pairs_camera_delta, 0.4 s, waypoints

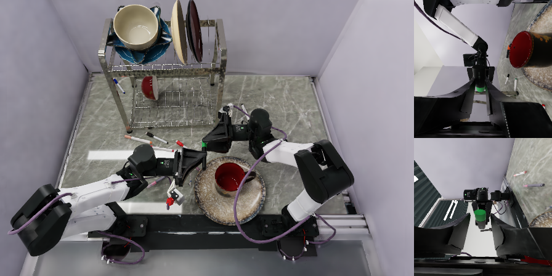R -4 13 833, -100 2 -2, -1 53 85, 54. L -14 65 802, 100 4 1, -3 51 86, 26. Camera 956, 2 -51 -86

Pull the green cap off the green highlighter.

R: position x=+0 y=-5 z=+5 rotation rx=-0.3 ry=+1.1 rz=+1.2 grip=-54 | L: position x=+1 y=+4 z=-2 rotation rx=+0.0 ry=+0.6 rz=+0.8 grip=-26
